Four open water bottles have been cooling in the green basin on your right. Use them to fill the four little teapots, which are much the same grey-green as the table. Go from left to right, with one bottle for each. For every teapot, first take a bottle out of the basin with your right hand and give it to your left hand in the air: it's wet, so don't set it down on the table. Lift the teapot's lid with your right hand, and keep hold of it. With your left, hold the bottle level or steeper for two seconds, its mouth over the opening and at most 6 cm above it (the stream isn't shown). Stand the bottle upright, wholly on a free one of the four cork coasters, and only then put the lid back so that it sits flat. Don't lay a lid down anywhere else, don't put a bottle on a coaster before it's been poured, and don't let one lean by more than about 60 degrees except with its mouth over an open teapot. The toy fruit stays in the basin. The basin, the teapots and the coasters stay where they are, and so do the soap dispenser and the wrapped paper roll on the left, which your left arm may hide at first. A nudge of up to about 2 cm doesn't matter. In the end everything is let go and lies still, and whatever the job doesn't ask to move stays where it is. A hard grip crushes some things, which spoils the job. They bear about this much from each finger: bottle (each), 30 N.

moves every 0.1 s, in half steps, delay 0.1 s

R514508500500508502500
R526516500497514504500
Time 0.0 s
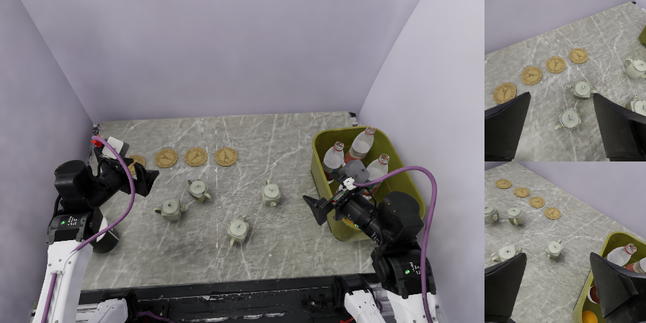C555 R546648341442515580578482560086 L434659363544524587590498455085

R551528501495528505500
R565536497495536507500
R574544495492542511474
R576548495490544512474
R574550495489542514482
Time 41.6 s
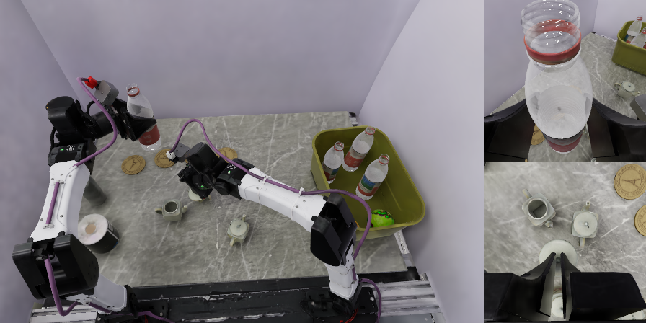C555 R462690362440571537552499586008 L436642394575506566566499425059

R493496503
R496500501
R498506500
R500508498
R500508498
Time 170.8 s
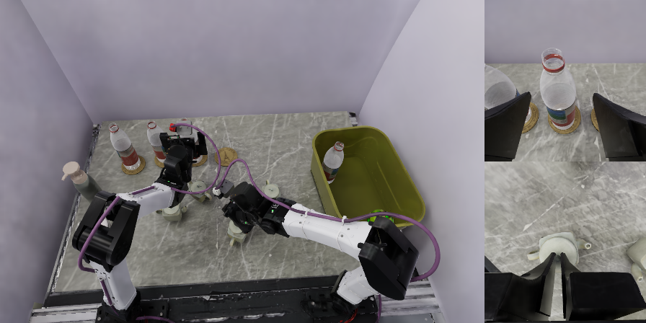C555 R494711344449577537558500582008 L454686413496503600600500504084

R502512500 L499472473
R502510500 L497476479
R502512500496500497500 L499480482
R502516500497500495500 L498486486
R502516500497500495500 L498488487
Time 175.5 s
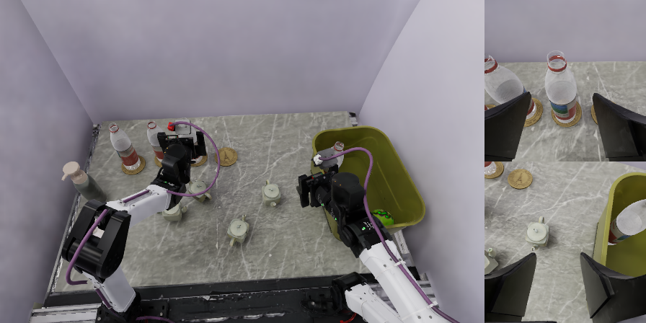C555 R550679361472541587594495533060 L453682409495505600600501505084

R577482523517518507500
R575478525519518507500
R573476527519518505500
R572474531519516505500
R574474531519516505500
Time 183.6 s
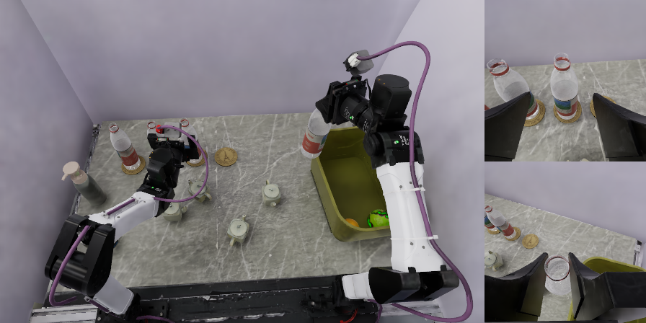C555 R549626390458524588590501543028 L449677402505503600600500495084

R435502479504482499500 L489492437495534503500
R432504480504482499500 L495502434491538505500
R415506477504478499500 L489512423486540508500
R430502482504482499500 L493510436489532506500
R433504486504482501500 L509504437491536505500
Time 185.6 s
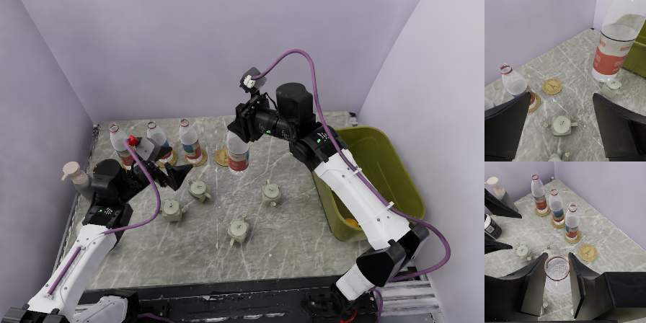C555 R492634379422526556559501581028 L459658369568503574574501432084

R449488487506484503500 L540494468495520503500
R468484488508488503500 L526502476493514503500
R472480487508488503500 L524504478493512503500
R474480487508488503500 L520504479493512503500
R472480487508488503500 L522504479493512503500
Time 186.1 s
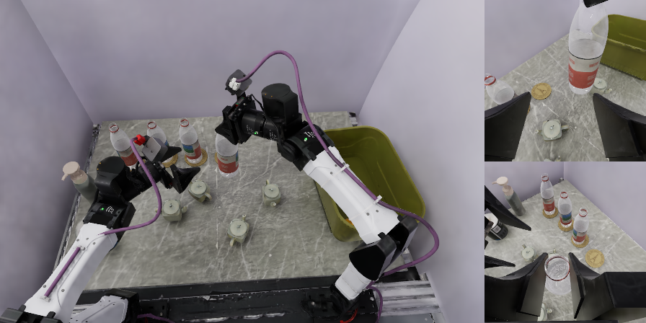C555 R485635378419526552554501584028 L465655366574503567567502426084

R472484487506488503500 L521504481496512501500
R472486487506488503500 L521504481496512501500
R472484487506488503500 L521506481495512503500
R476484488506488503500 L519506483495510503500
R482484489506490503500 L515506486493508503500
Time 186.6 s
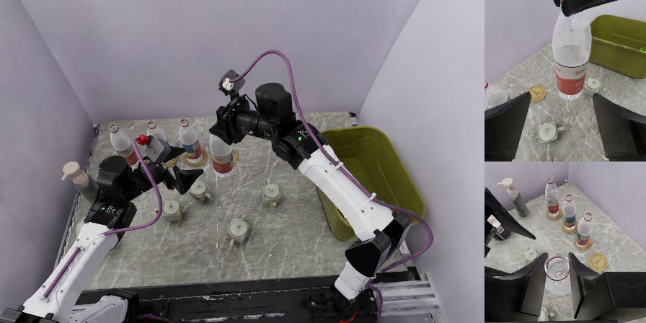C555 R481635378417526549551502586028 L468654364577503563563502423084

R488484490506492503500 L510512490493506503500
R490484488506492503500 L508514491493506503500
R490484488506492503500 L508514491493506503500
R490484488506492503500 L507514493493504503500
R492484490506494503500 L505514495494504501500
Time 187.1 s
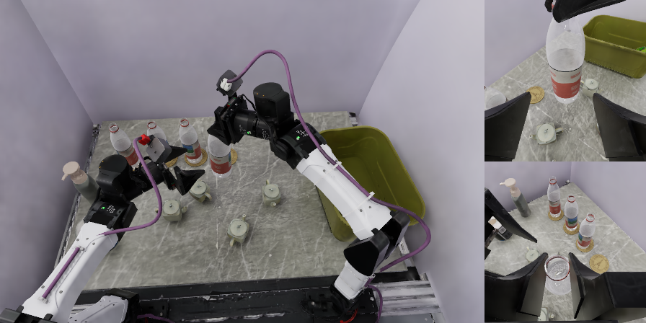C555 R480635377416526548550502587028 L469654363578504562562502422084

R495486495506496503500 L505510497
R498492498 L502506498
L500506500
hold
hold
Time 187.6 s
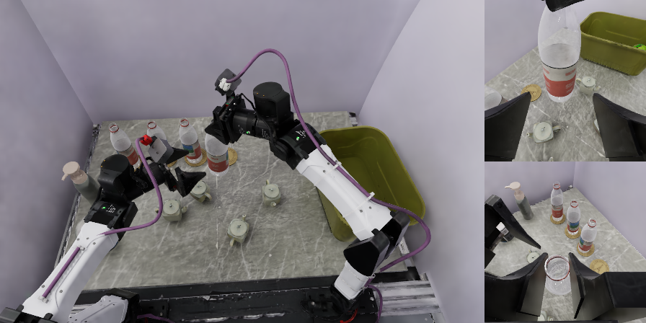C555 R479633376414523546548500588028 L469655363579506561561501421084

hold
hold
hold
hold
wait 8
R502496498
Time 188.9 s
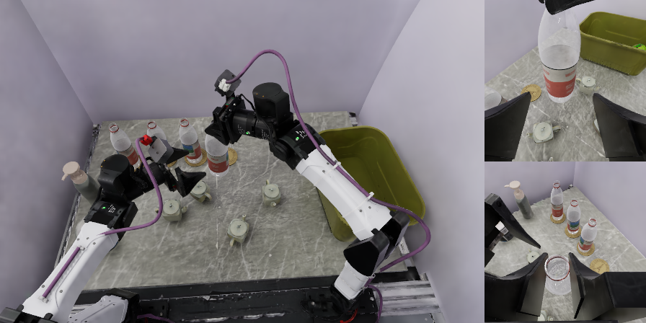C555 R479633376414523546548500588028 L469655363579506561561501420084

R502496498
hold
hold
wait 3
L516500513
L532500526
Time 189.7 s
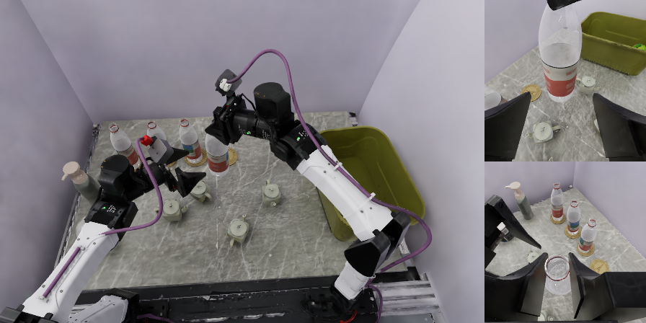C555 R479633376414523546548500588028 L470655363579505561561500420084

L551498543
L556486550
L541466544509494497500
L532456540513492496500
L526456535513492496500
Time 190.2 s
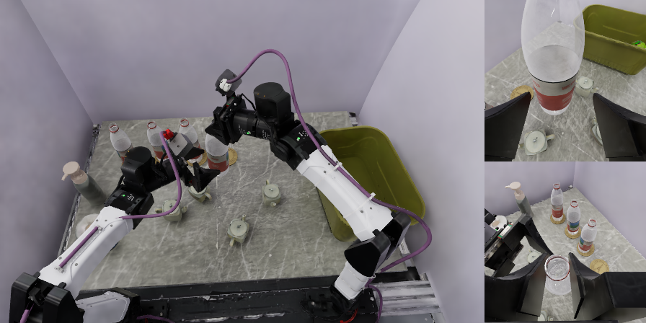C555 R479633376414523546548500588028 L479661368581510558558497419084

L526458535511494498500
L525464531509496497500
L520466526509496497500
L511466516509496497500
L511466516509496497500
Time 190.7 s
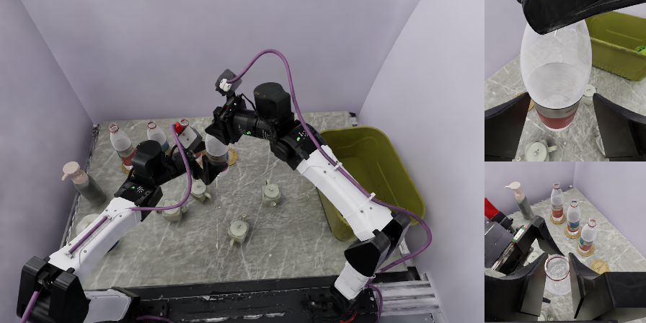C555 R479633376414523546548500588028 L484660373581509558559498419084

L511464516509496497500
L515464519509496497500
L515466519509496497500
L513468517509496497500
L508466514509496497495
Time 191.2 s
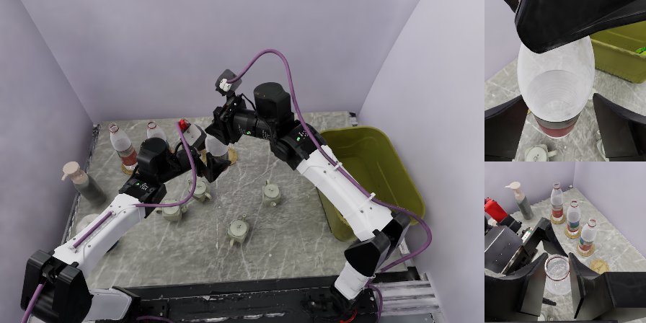C555 R479633376414523546548500588028 L486660375580510559559498419084

L504464511509496495495
L503464509509496495495
L503464507509498495490
L503466507509498497495
L503468507509498497490
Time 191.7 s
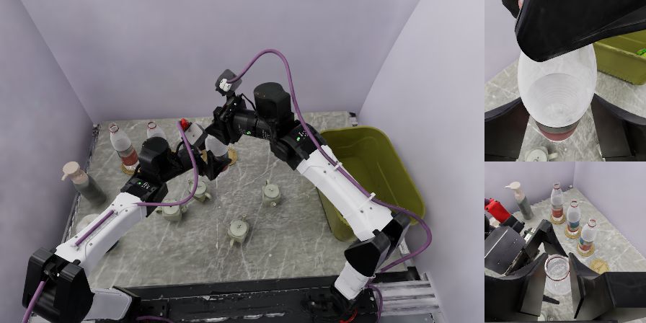C555 R479633376414523546548500588028 L487659376580509559559498420074

L503472505507498497490
L502484502504498499495
L500494502502498500490
L500496500502500500490
L500496500500500500495
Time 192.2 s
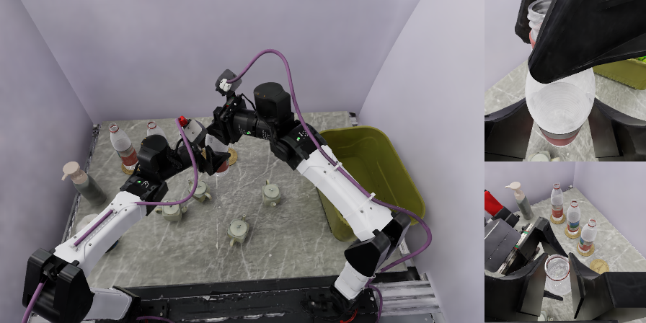C555 R479633376414523546548500588028 L487656377579506561561500421063

L500496498500502500490
L500498498500502500495
L500498498500500500495
L500498500502500500495
L500498500502500500505
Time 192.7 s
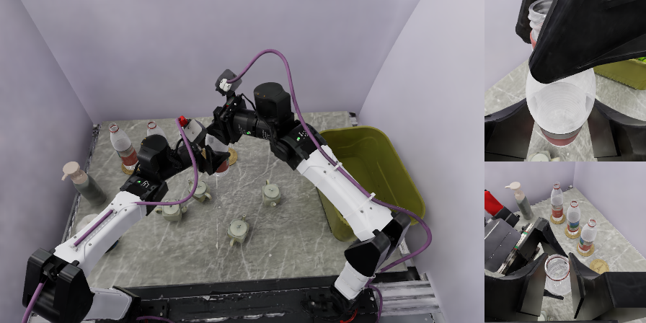C555 R479633376414523546548500588028 L487656377579506561561500421062

hold
hold
R500502500500500500518
R500502500500500500518
R500502500500500500515
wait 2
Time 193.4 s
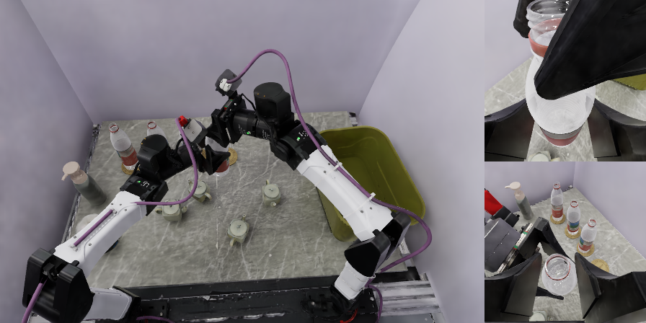C555 R479633376414523546548500588045 L487656377579506561561500421061

hold
hold
R520498489
R540496479
R567496467
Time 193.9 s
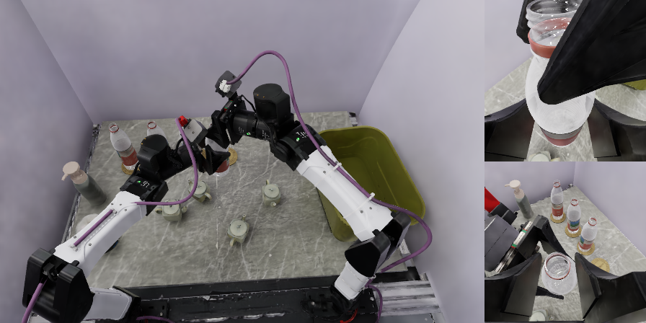C555 R479635376415524546548500588045 L487656377579506561561500421061

R580482457502500502500
R574484460 L495500503
R565512477497504495500 L495500503
R556552491490510488500 L496500501
R550580503483512483500
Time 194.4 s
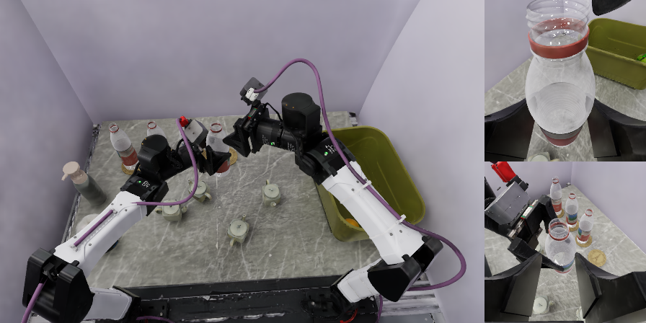C555 R492632368415522549550500587046 L488655376580506560560501420061

R550596515479518480500
R550594519481522480500
R551592521481524480500
R553590521483526481495
R555588524483528481495
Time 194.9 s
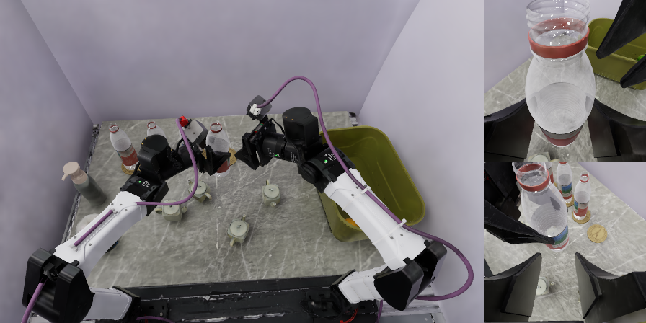C555 R500649369423536552557504582045 L487655376580506560560501420061

R557588524481528480490
R555588524481528480490
R557588524481530480490
R555592522479530480495
R555594522479530480500
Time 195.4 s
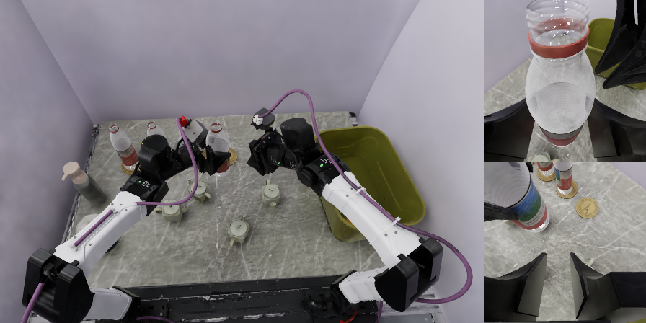C555 R508665372436550558569504573031 L487655376580506560560501420061

R555596524479530480500
R554602526477530480500
R554606526475530479500
R554608526475530479500
R555604524477530480500
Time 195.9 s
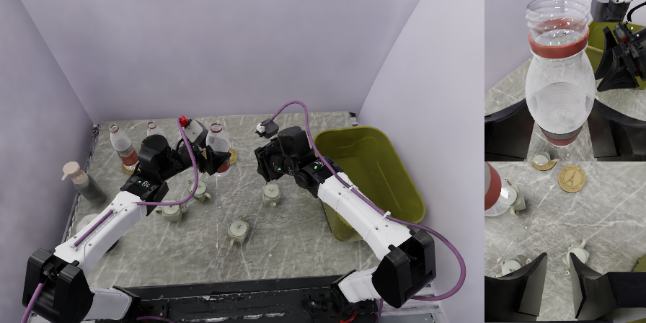C555 R516681375451562561579502562031 L487655376580506560560501420061

R547600520480526484500
R537588519486522487500
R529574517490518490500
R521560518493516493500
R519548518495514495500
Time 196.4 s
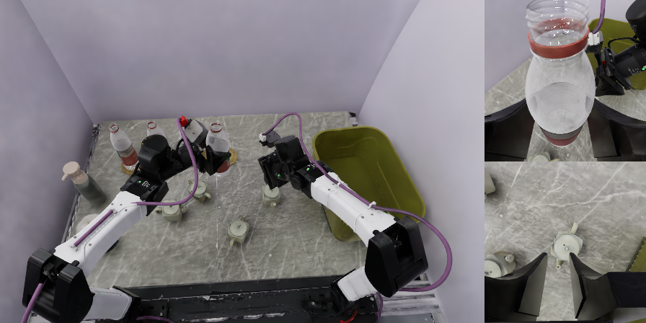C555 R522697376463572558585500553031 L487655376580506560560501420061

R516536515496512497500
R514532513496510497500
R512530512498508500500
R512534510498508500500
R510536510496506497500
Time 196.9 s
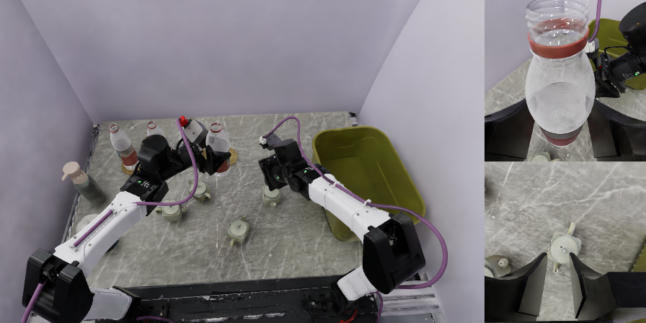C555 R523701377465573559586500551031 L487655376580506560560501420061

R510534510496506497500
R510532512496506497500
R511530508496506497500
R511526508496506497500
R511520508496506497500
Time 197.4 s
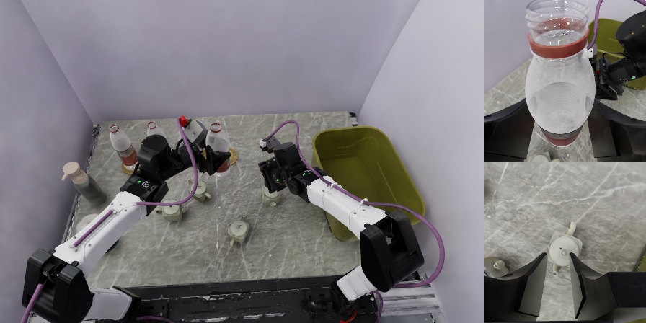C555 R523704377465573559586500550031 L487655376580506560560501420061

R511516508496506497500
R511518508496506497500
R511518506496506497500
R511516506496506497500
R508510503
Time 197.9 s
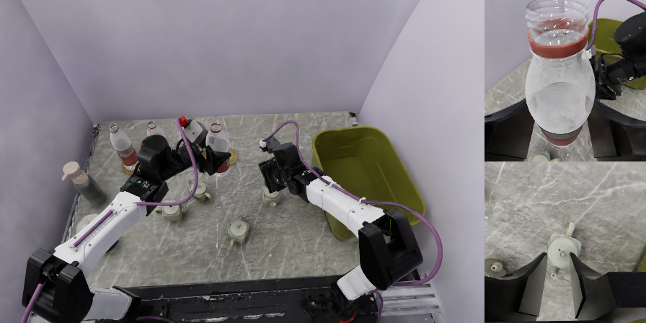C555 R523706378467573559587499549031 L487655376580506560560501420061

R504504501
hold
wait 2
R500510498496500499500
R500520498494500499500
R502528498492500497500
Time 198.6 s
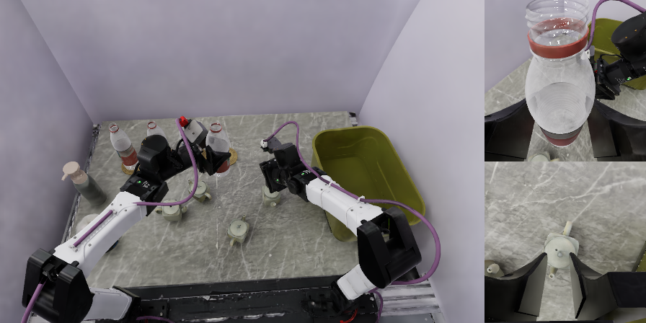C555 R524707378468574559588499548031 L487655376580506560560501420061

R502534498490500496500
R503534496490500496500
R503532496490500496500
R502528498492500497500
R502526498492500497500
